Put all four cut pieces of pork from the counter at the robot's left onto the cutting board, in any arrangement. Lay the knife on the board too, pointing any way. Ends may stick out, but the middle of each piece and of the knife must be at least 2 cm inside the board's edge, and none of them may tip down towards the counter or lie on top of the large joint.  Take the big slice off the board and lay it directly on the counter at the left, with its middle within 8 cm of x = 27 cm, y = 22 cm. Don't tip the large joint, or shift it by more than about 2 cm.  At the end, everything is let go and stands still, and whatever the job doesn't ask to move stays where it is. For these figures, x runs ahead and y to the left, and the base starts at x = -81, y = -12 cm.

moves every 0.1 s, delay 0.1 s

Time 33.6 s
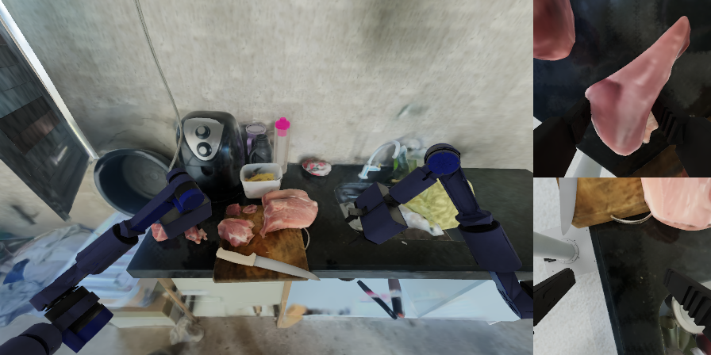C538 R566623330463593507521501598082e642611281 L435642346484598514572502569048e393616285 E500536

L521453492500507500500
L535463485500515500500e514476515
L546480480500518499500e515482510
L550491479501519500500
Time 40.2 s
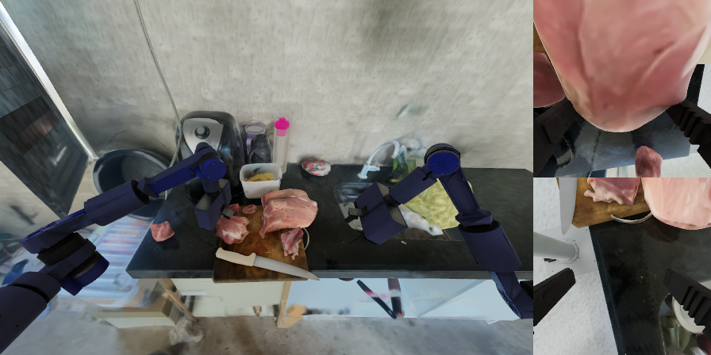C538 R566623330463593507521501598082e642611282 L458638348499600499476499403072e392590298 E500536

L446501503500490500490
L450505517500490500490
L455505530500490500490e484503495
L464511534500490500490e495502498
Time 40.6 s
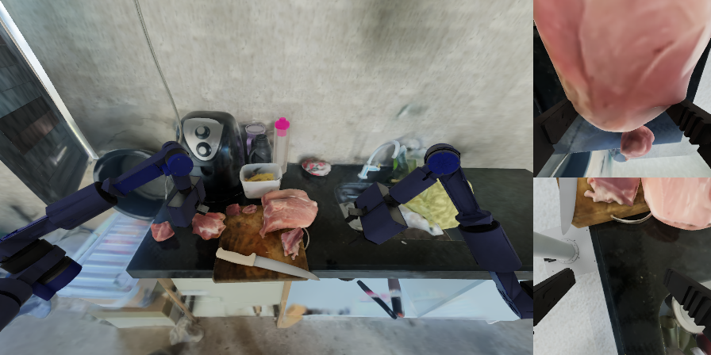C538 R566623330463593507521501598082e642611282 L437638351500600499490499400072e378592295 E500536

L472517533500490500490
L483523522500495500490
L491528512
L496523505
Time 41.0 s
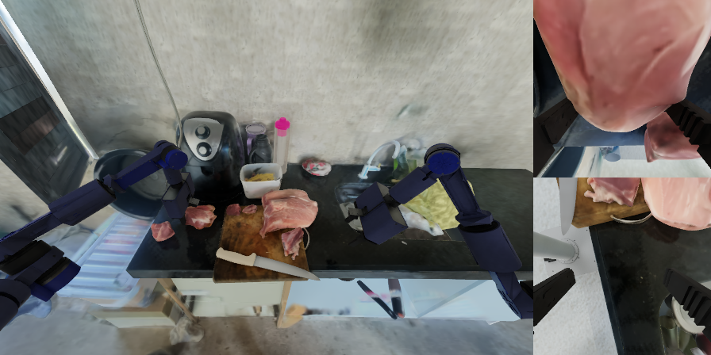C538 R566623330463593507521501598082e642611282 L426647363500600499500499400072e377593295 E500536

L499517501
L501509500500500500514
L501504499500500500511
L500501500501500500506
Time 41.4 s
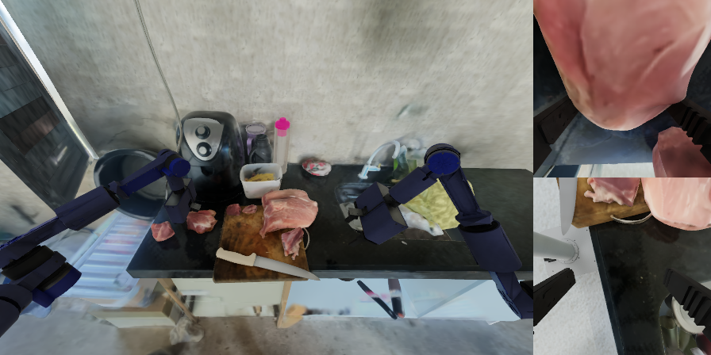C538 R566623330463593507521501598082e642611281 L426652363500600499500499400078e377595294 E500536

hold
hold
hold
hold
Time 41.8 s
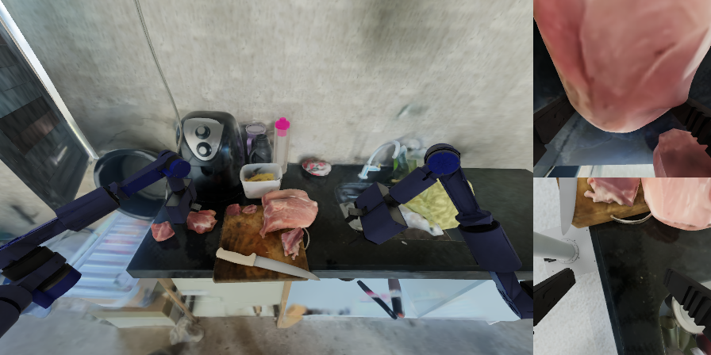C538 R566623330463593507521501598082e642611281 L426652363500600499500499400081e377595294 E500536

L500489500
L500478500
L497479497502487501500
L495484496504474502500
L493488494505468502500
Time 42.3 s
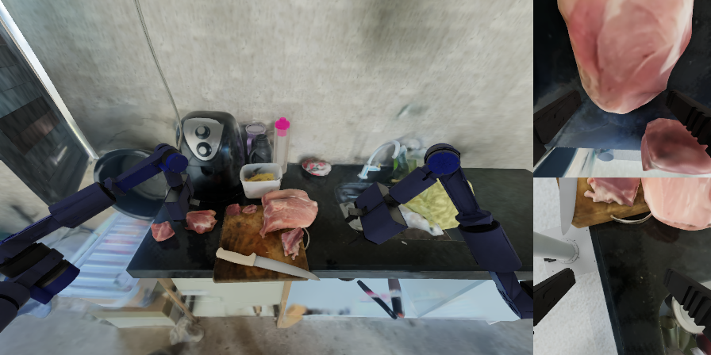C538 R566623330463593507521501598082e642611281 L426645363499600501515501401081e376594294 E500536

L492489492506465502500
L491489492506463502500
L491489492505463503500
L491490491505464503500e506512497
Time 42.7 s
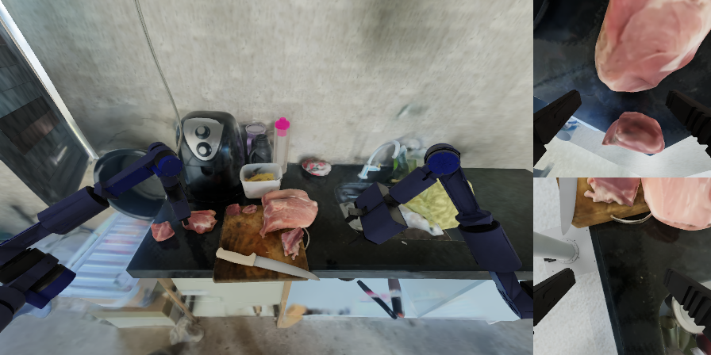C538 R566623330463593507521501598082e642611282 L422640360492599507564510424081e374596293 E500536

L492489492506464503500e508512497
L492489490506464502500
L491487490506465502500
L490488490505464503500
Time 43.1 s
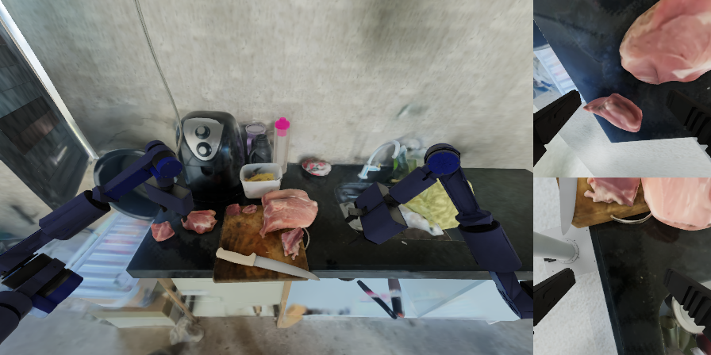C538 R566623330463593507521501598082e642611282 L418635356483598509594519471081e376599292 E500536

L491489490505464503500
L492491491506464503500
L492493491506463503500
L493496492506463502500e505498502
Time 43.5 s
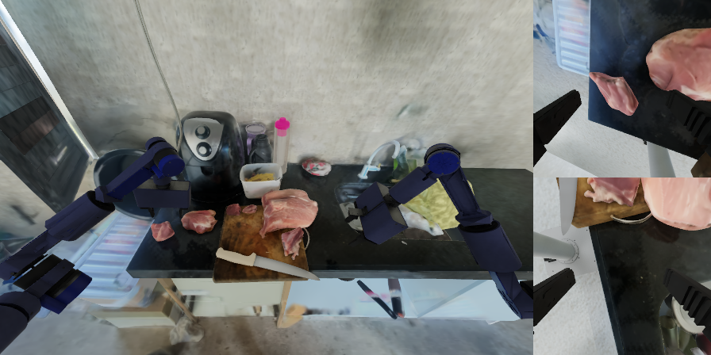C538 R566623330463593507521501598082e642611282 L414631352474597506593523527081e380601292 E500536

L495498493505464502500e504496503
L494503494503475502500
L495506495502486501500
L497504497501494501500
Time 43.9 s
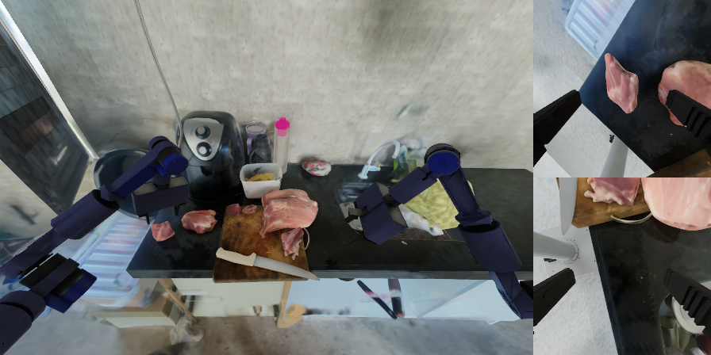C538 R566623330463593507521501598082e642611281 L411631349470595499570522568081e381601293 E500536

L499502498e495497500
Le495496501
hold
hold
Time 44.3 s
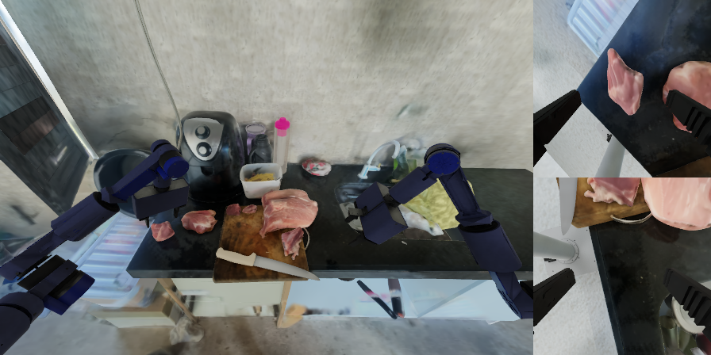C538 R566623330463593507521501598082e642611282 L411633348469595498569524568081e381602292 E500536

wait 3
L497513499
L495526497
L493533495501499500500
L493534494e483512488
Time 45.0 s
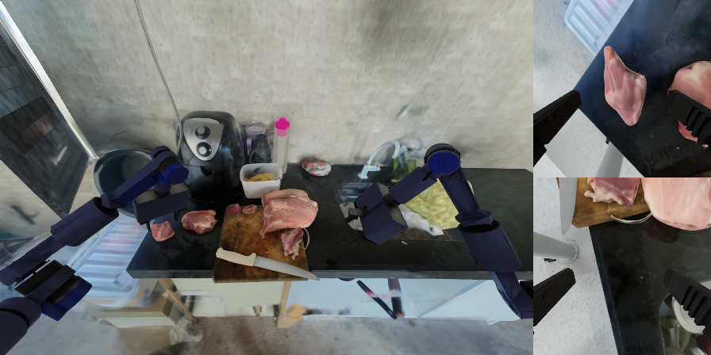C538 R566623330463593507521501598082e642611282 L410639347470595499569523569081e379604290 E500536

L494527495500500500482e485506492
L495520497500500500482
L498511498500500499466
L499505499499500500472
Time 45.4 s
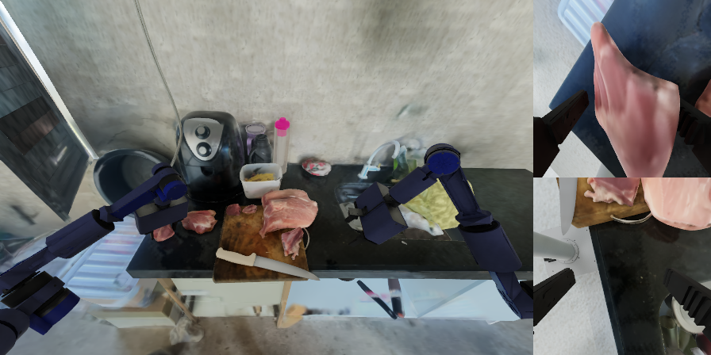C538 R566623330463593507521501598082e642611282 L408649346470595500569522569061e374608287 E500536

L500501500500500500484
L500500500500500500494e496496501
L500500500500500500495e496495501
L500500500500500500495
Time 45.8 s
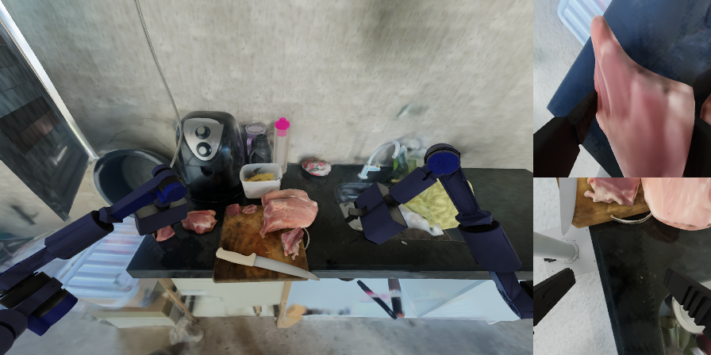C538 R566623330463593507521501598082e642611282 L408649346470595499569522569044e374608286 E500536

L500500500500500500495
L500500500500500500505
L504488502
L508477504
L523471504500502500500
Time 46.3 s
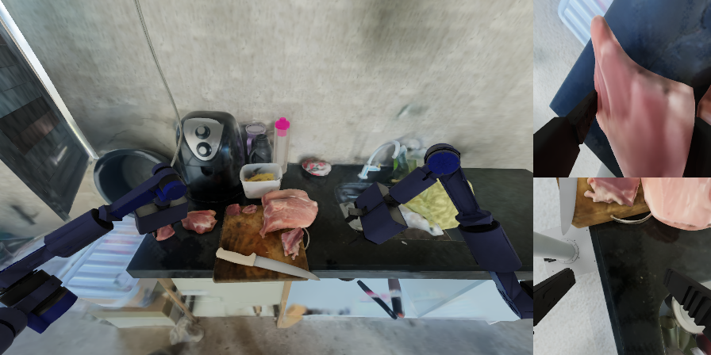C538 R566623330463593507521501598082e642611282 L409647346470595499569523569044e375606288 E500536

L537469503500505500500
L548478502500507500500e529478517
L554488500500508500500e532480514
L556494499501508500500
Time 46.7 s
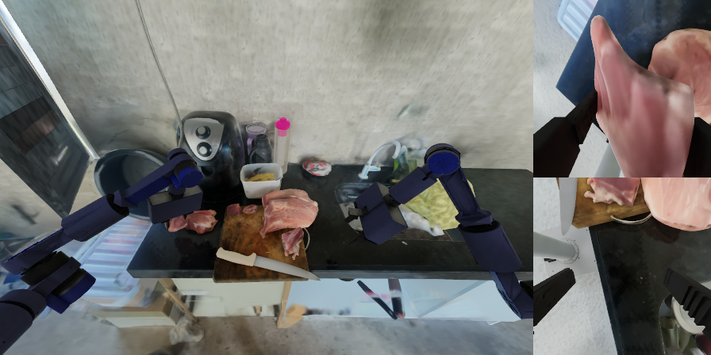C538 R566623330463593507521501598082e642611282 L425637347470595501574523563044e385599294 E500536

L556498498501508500500
L556499497500508500500
L556499497500508500500
L556500497500507500500
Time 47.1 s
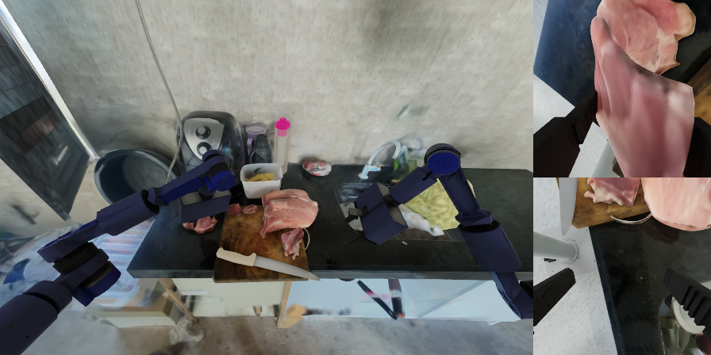C538 R566623330463593507521501598082e642611281 L448636347470595505580522555044e402595297 E500536

L557501497500506500500
L548504497500507500500
L540507497500508500500
L521511498500505501500
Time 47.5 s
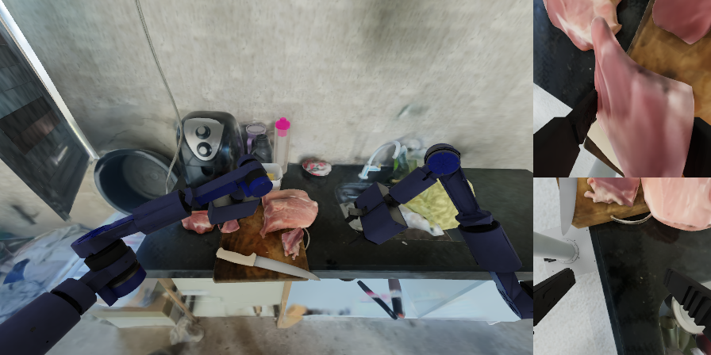C538 R566623330463593507521501598082e642611281 L470638346471595508586522546044e418591297 E500536

L505513498
L499509499500500500530
L499504500500499500530
L499501500500499500519
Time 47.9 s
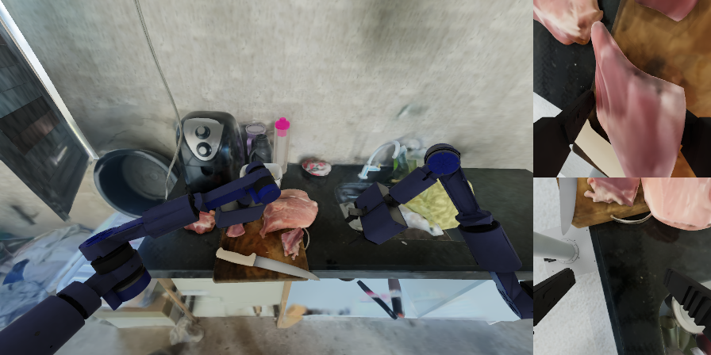C538 R566623330463593507521501598082e642611281 L473641346471595509587523544062e422591296 E500536

hold
hold
hold
L503484502
L506468503
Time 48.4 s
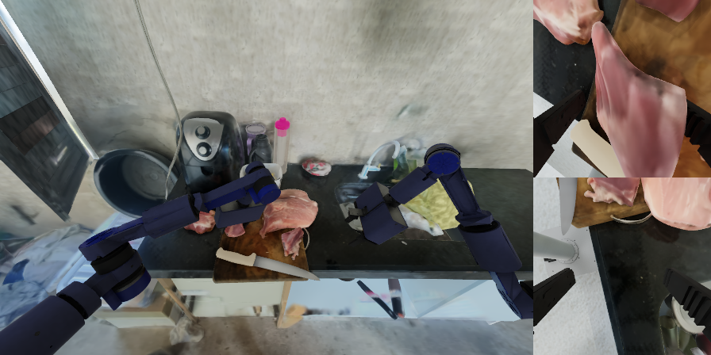C538 R566623330463593507521501598082e642611281 L473641346471595508587523544073e422590296 E500536

L502453503
L496446502
L473458497501501500509
L453474492501501500509
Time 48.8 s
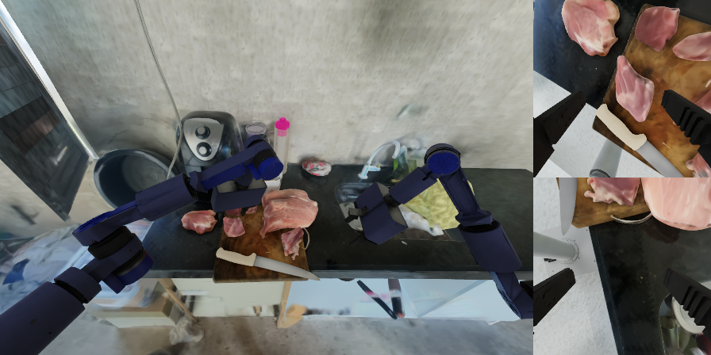C538 R566622330463593507521501598082e642611281 L471622346471595509587522544075e422582298 E500536

L454486492
L466490494
L483495497e481494503
L495499499e491492503
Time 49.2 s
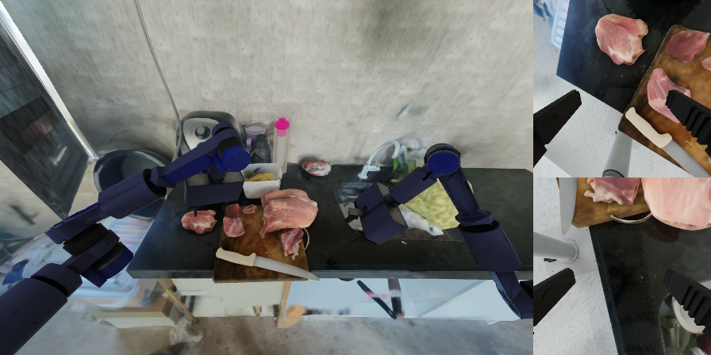C538 R566622330463593507521501598082e642611282 L456616343471595509587523544081e408583300 E500536

hold
hold
hold
hold
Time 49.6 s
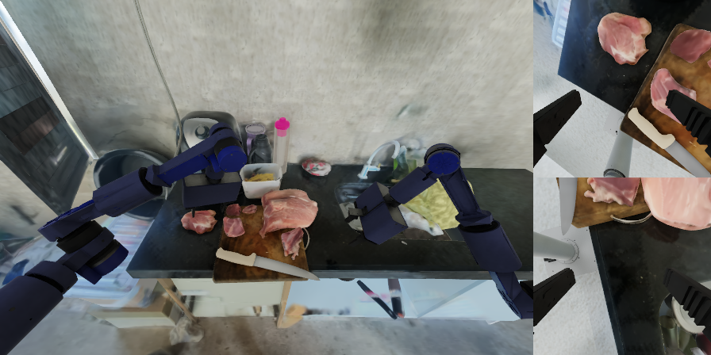C538 R566622330463593507521501598082e642611282 L455616343471595509587523544081e406582301 E500536

hold
hold
hold
hold
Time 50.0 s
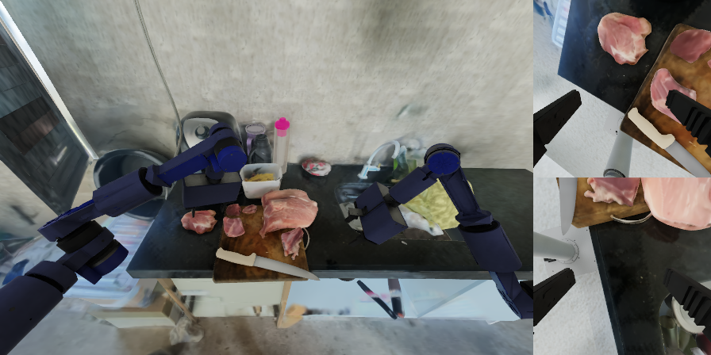C538 R566622330463593507521501598082e642611282 L455616343471595509587523544081e406582301 E500536

hold
hold
hold
hold
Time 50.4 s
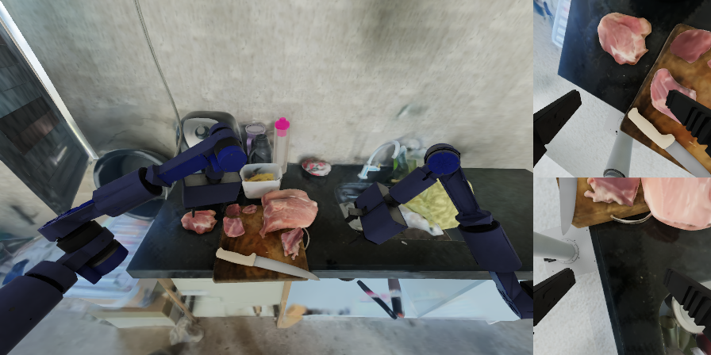C538 R566622330463593507521501598082e642611282 L455616343471595509587523544081e406582301 E500536

hold
hold
hold
hold
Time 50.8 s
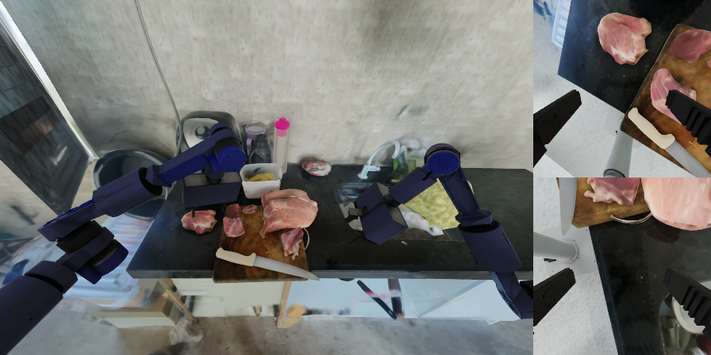C538 R566622330463593507521501598082e642611282 L455616343471595509587523544081e406582301 E500536

done
